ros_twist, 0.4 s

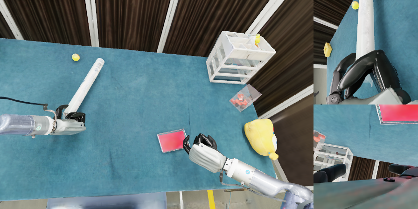R 333 -302 158, 75 -22 -62, 9 97 -23, 64, tips -9 90 122, -20 142 139, -23 80 86, -37 79 74, -49 78 59. L 452 161 84, 79 34 -51, -23 -61 -76, 35, tips 25 91 113, 45 123 134, 40 80 83, 47 80 63, 64 78 55. Camera 134 -27 753, 47 -18 -86, -3 -98 19

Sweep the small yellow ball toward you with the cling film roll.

right_twist: {linear: {x: 0.000, y: 0.000, z: 0.000}, angular: {x: 0.00, y: 0.00, z: 0.00}}
right_gripper: {position: 0.069}
right_thumb: {thumb_x: 0.000, thumb_y: 0.000, thumb_z: 0.000}
right_index: {index_x: 0.000, index_y: 0.000, index_z: 0.000}
right_middle: {middle_x: 0.000, middle_y: 0.000, middle_z: 0.000}
right_ring: {ring_x: 0.000, ring_y: 0.000, ring_z: 0.000}
right_little: {little_x: 0.000, little_y: 0.000, little_z: 0.000}
left_twist: {linear: {x: 0.134, y: 0.155, z: 0.033}, angular: {x: 0.92, y: -0.22, z: -0.23}}
left_gripper: {position: 0.000}
left_thumb: {thumb_x: 0.000, thumb_y: 0.000, thumb_z: 0.000}
left_index: {index_x: 0.000, index_y: 0.000, index_z: 0.000}
left_middle: {middle_x: 0.000, middle_y: 0.000, middle_z: 0.000}
left_ring: {ring_x: 0.000, ring_y: 0.000, ring_z: 0.000}
left_little: {little_x: 0.000, little_y: 0.000, little_z: 0.000}
